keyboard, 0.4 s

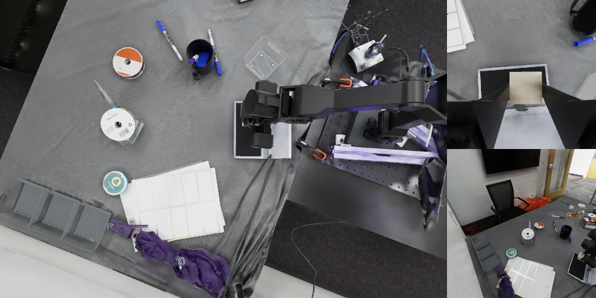R 87 773 139, -38 92 4, 9 0 100, 47. Camera 855, 0 100 6, 100 0 0

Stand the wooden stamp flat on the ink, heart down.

> a1 f39 s17 q2 x10
